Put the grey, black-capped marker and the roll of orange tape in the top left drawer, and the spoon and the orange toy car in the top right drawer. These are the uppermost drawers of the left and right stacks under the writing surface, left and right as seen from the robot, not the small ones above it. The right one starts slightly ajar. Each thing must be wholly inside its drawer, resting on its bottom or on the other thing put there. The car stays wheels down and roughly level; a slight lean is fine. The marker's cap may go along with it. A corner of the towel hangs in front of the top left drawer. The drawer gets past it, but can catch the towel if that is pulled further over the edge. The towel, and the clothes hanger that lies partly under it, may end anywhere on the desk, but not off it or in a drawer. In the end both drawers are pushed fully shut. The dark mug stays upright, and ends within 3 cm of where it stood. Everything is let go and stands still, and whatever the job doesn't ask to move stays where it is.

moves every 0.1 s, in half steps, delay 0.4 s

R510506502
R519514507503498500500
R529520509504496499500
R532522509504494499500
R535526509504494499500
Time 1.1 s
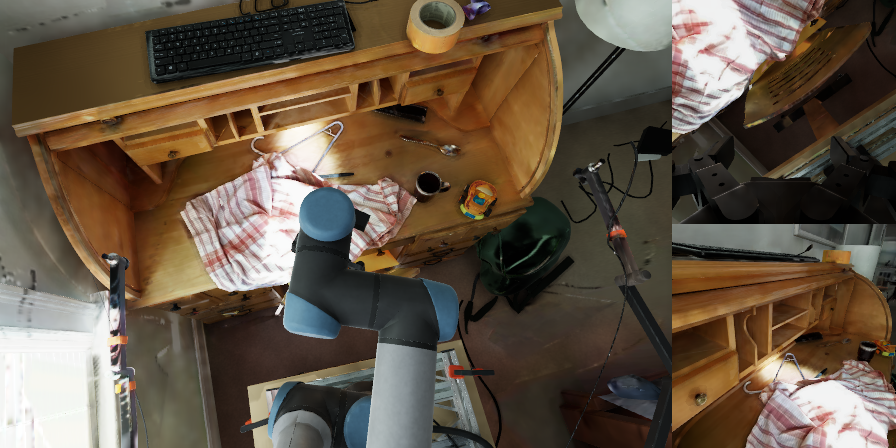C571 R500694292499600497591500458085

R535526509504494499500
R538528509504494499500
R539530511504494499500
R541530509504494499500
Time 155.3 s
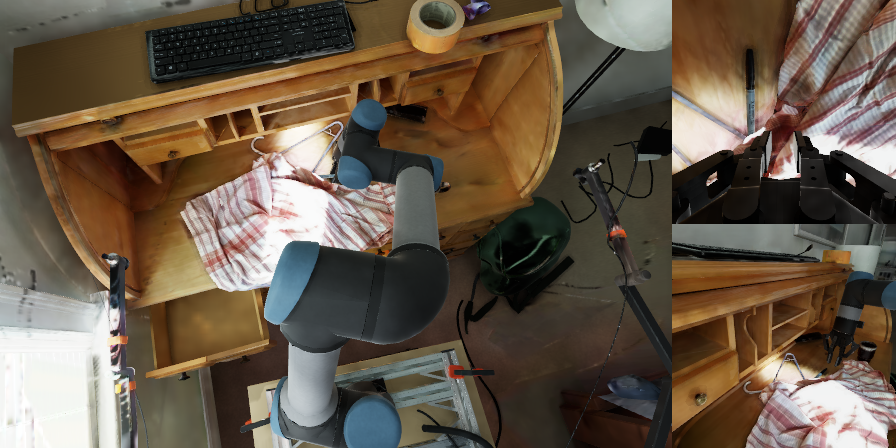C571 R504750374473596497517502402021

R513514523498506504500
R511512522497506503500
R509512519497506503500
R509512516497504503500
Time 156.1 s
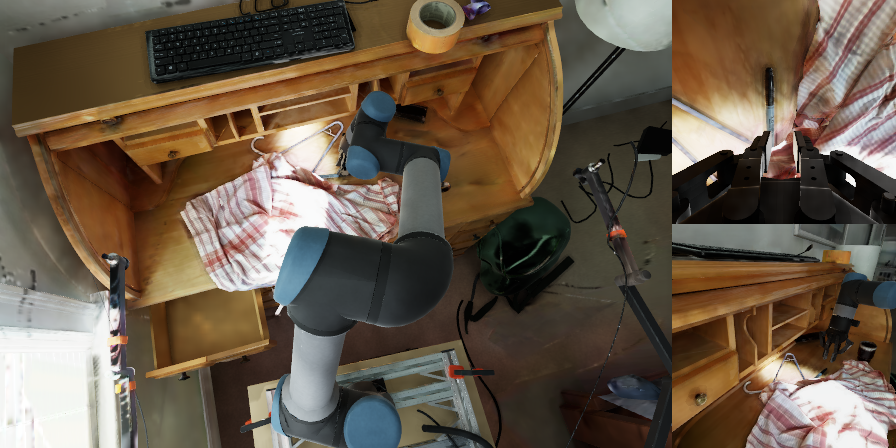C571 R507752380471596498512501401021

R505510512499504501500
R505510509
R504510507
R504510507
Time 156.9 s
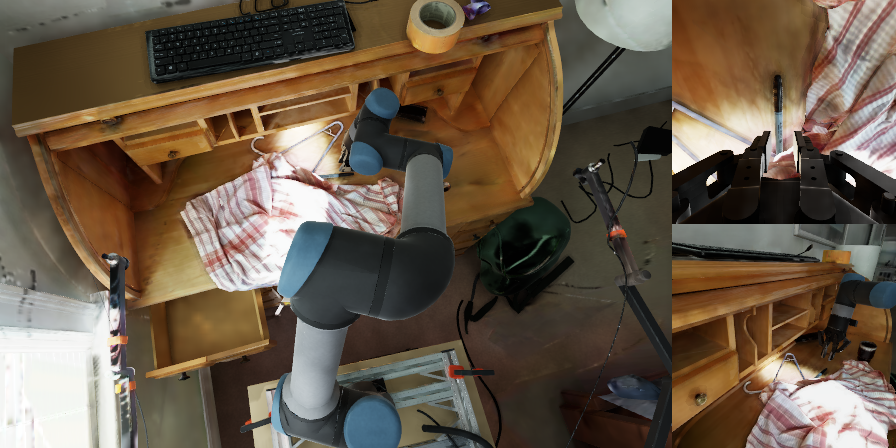C571 R509752383471596498509501400021

R502510506
R502510506
R502510506497502503500
R502510506
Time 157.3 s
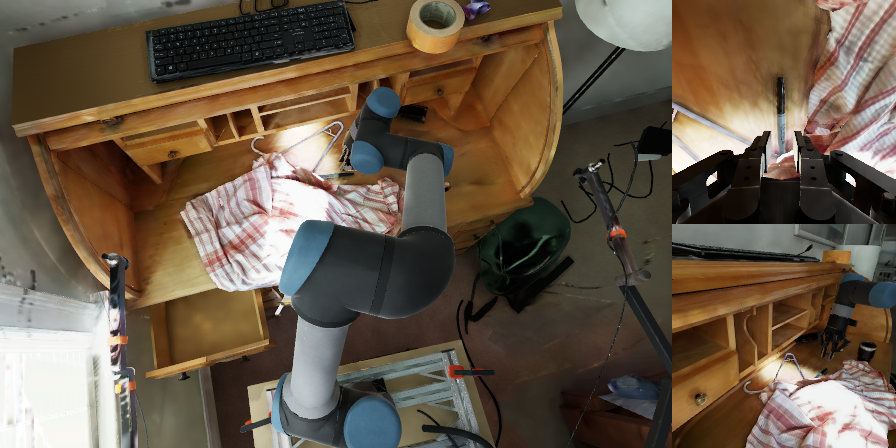C571 R510752384470595498508501400021

R502510506
R501510504
R500510503
R499508501
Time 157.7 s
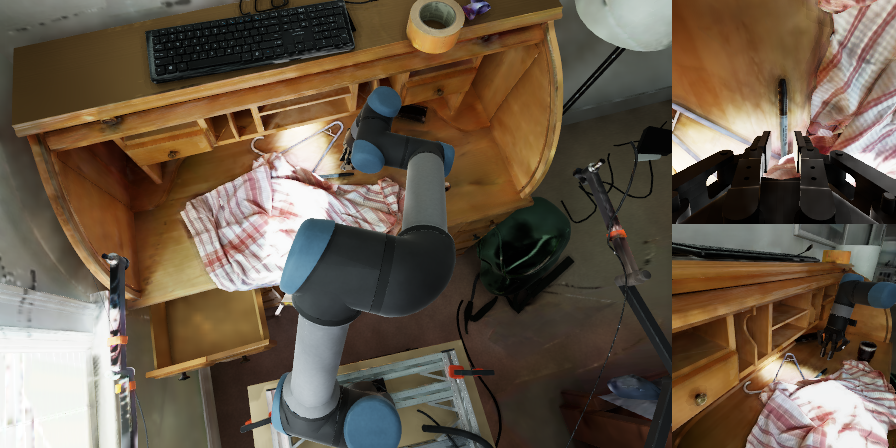C571 R510753385470595498508501400021

R500508500
R499508499
R499506499
R499504499
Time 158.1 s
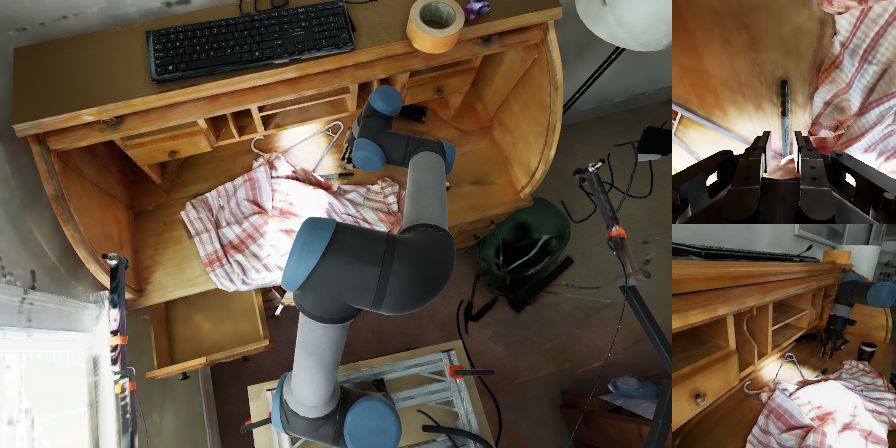C571 R510753386470595498507500400021

hold
hold
hold
hold
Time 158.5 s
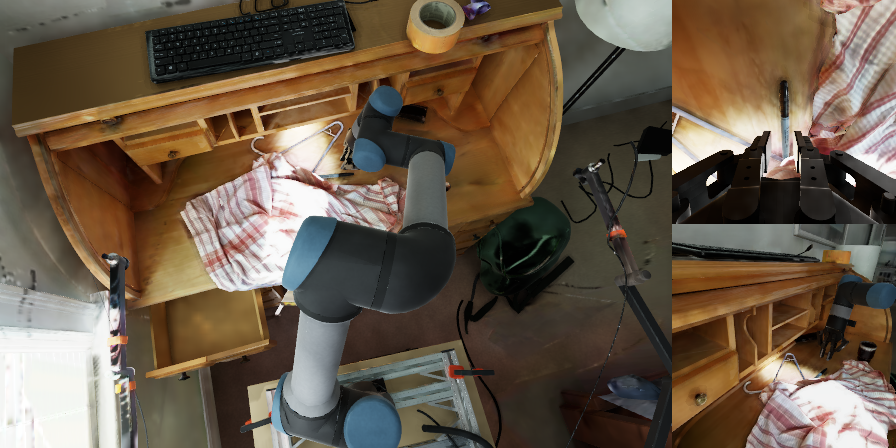C571 R510754386469595497507500400021

R493508498
R485518498500498500500
R478528496500496500500
R472534496
R472534496500494500500
R473538494
R476540494
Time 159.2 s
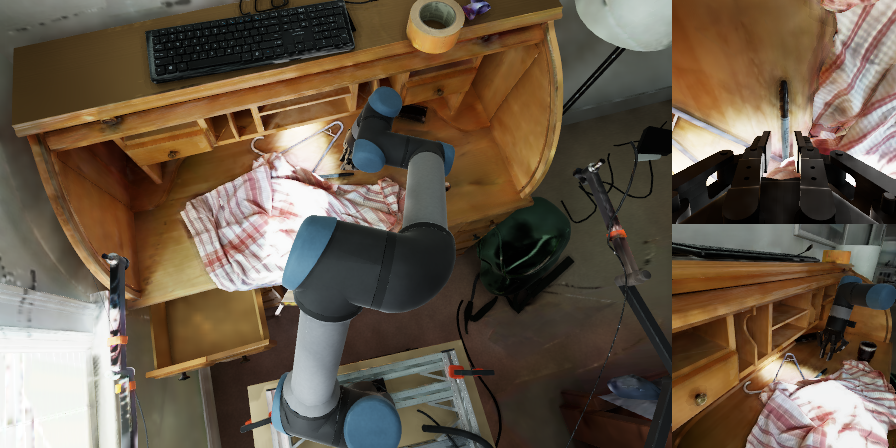C571 R510755386469595497507500400021

R478542496
R478546496
R478546496
R478548496
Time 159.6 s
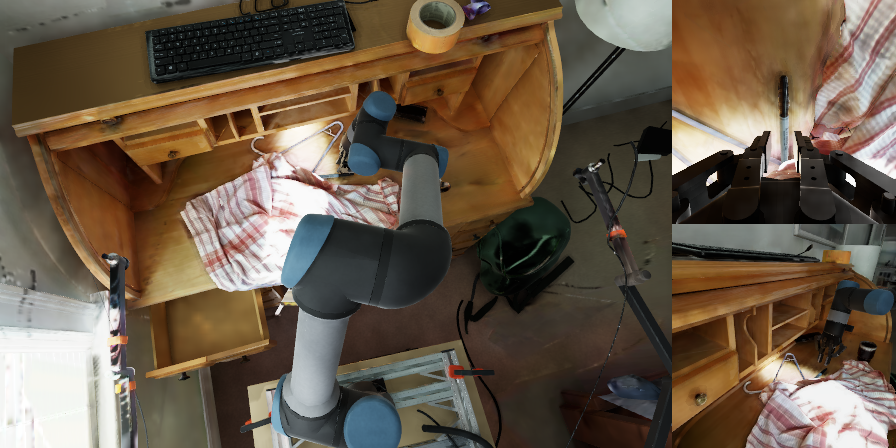C571 R507758385469595497509500400021

R482538498
R485536498
R486532496
R487528498
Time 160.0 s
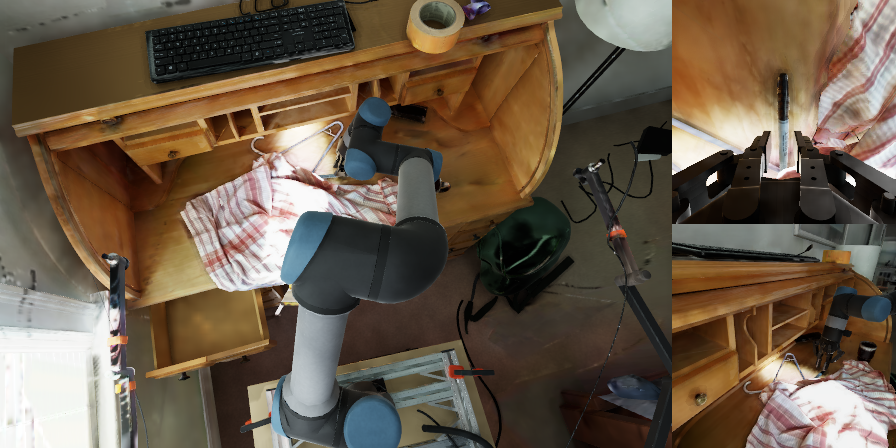C571 R505764385469595497509500400021

R489522497
R490516498
R493510498
R496506498500498500479
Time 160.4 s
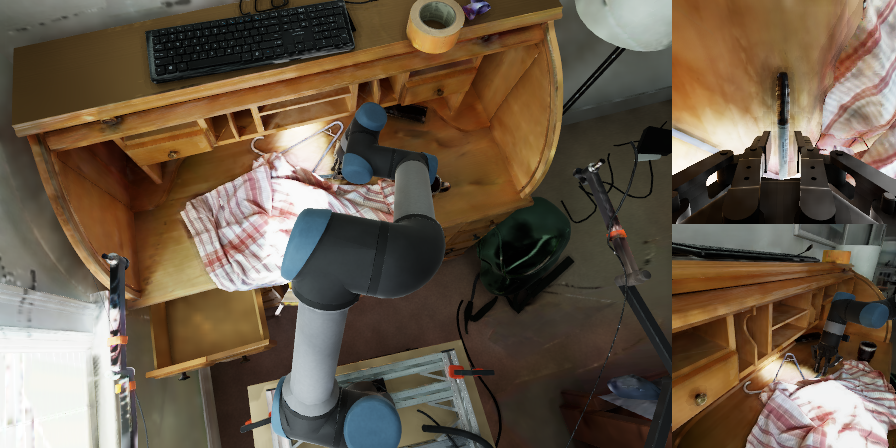C571 R503768385469595497510500400021

R496504498500498500479
R496502498500498500479
R496502498
R497502500500498500485
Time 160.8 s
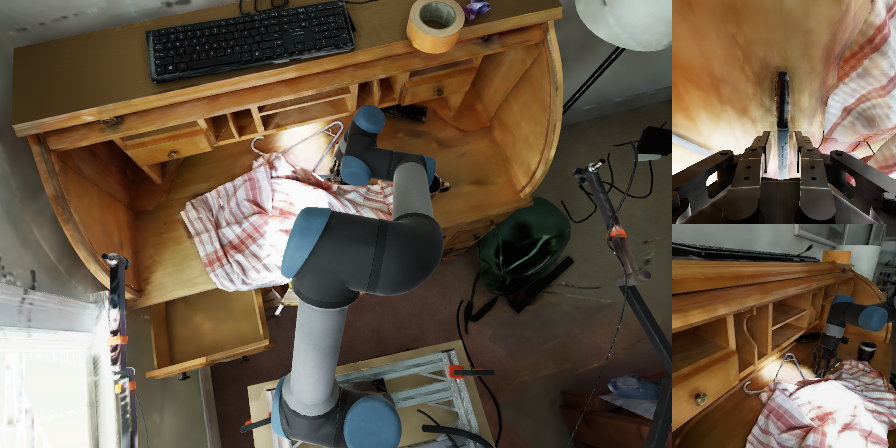C571 R502770385469595497510500400021

R499502499500500500489
R499502499500500500489
R499502499500500500489
hold
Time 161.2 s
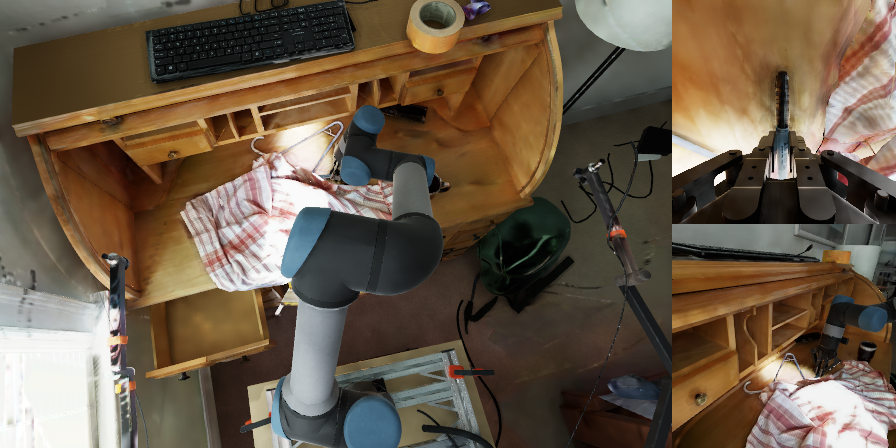C571 R502770384469595497510500401011

hold
hold
hold
R506498500
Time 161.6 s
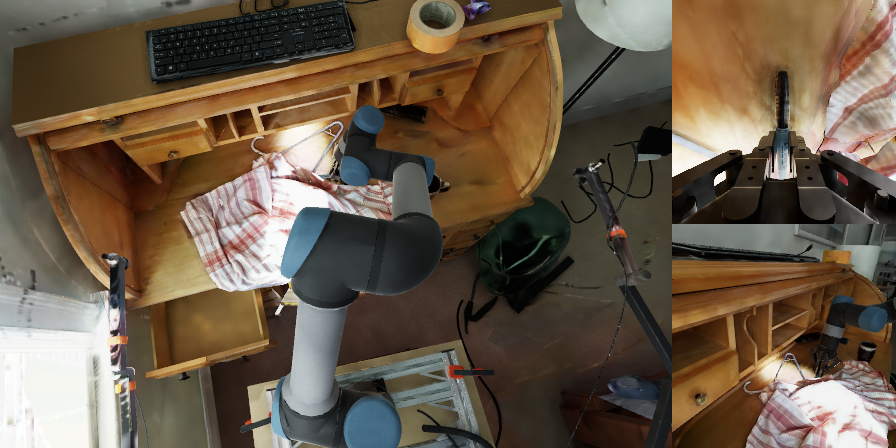C571 R502770385469595497510500401011

R511496501
R524492503
R534488505
R538486506
R539476505
R537468502
R535458501
R535452501
R534448502
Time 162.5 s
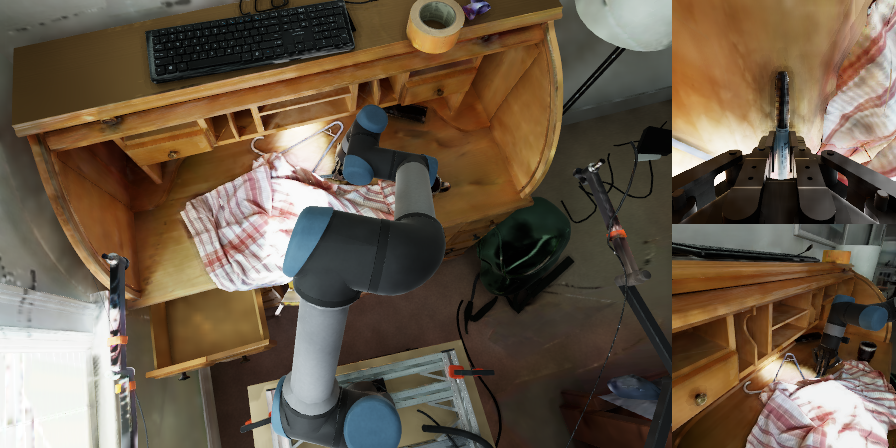C571 R504770385469595496511500401011

R528454502
R528452502
R527450500
R528446499
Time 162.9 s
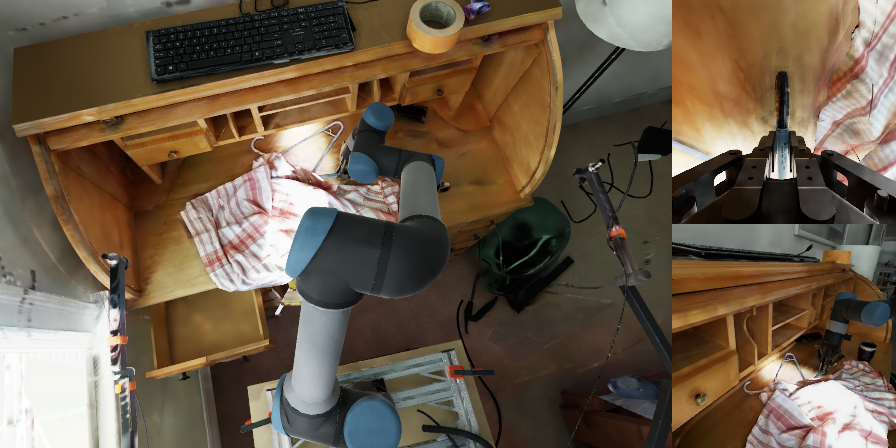C571 R508767384469595496511499401011

R524452500
R520460501
R515470502
R511478503
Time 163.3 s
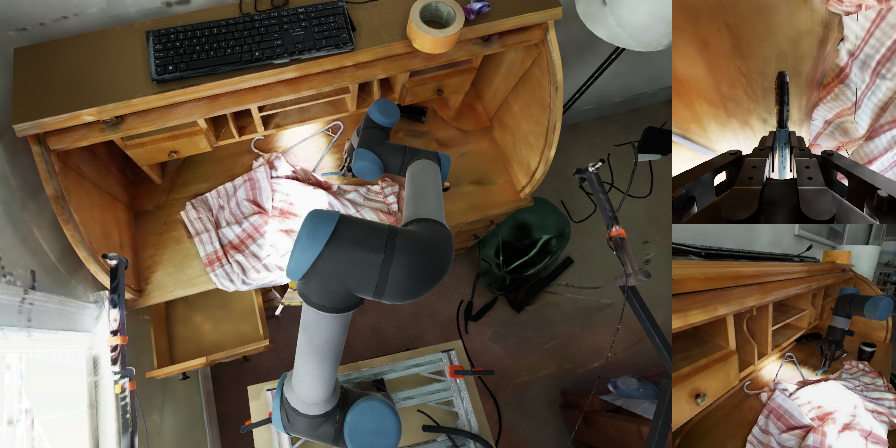C571 R511763384469595496511499401011

R508482503
R508484503
R507486505
R505490503
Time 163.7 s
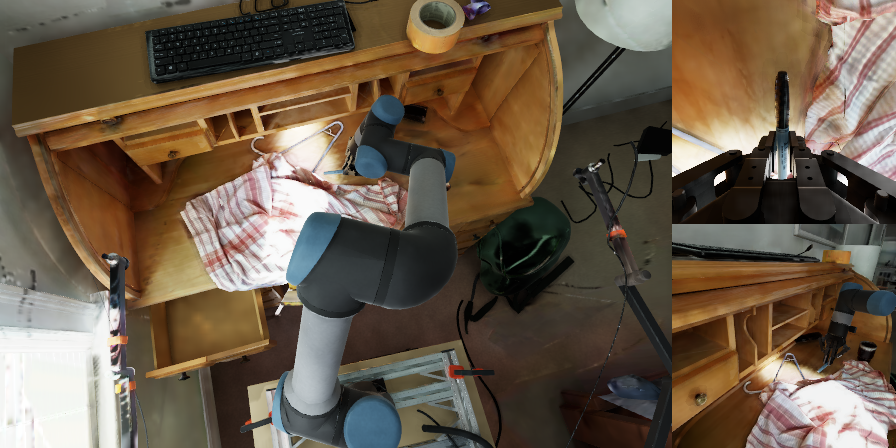C571 R512760383469595496511499401011

R503494503
hold
hold
hold
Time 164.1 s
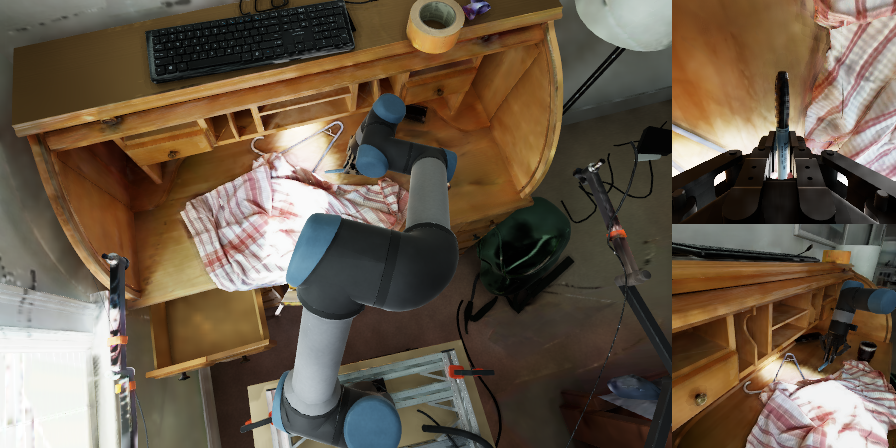C571 R513758383469595496510500401011

R499504499
R499504499
R499504499
R499504499
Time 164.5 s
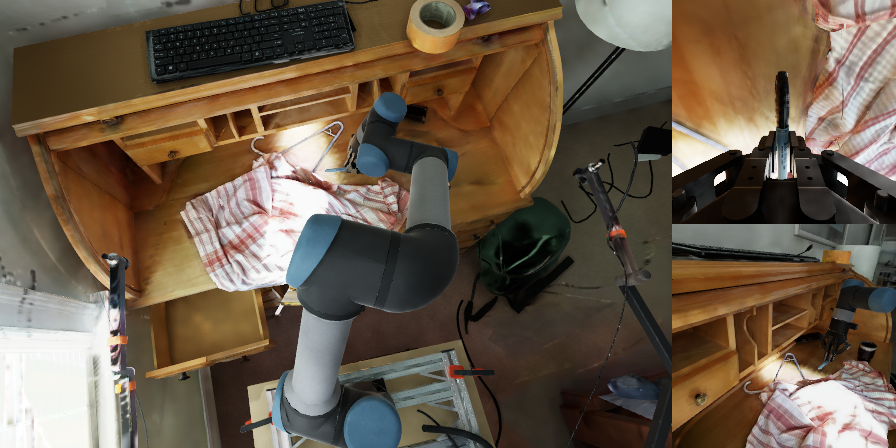C571 R513757384469595497510500401011

R499504499
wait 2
R492498491500504500490
R485492484499506499490
R477486477499510499490
R472478474499510499490
R470476473500512497490
R469474471500512497490
R469472468500514497490
R469472468501514499490
R469472468501514499490
